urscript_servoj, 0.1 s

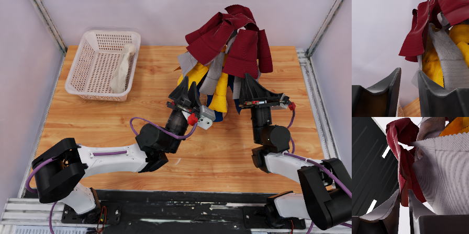R joints 20 76 20 87 10 106, 330 -186 336, 86 12 50, 41 44 -80, 12. L joints -63 90 48 72 -32 59, 298 -19 352, 81 -41 43, -9 -80 -59, 24. Camera -161 -6 962, 50 3 -87, 3 -100 -2
servoj([0.3405, 1.3281, 0.3465, 1.5233, 0.1713, 1.8484]) # right
rq_move(220) # right
servoj([-1.1041, 1.5630, 0.8464, 1.2506, -0.5574, 1.0264]) # left
rq_move(183) # left

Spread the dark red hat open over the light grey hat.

rq_move(221) # right
servoj([-1.1037, 1.4967, 0.9938, 0.8352, -0.5882, 0.8762]) # left
rq_move(195) # left
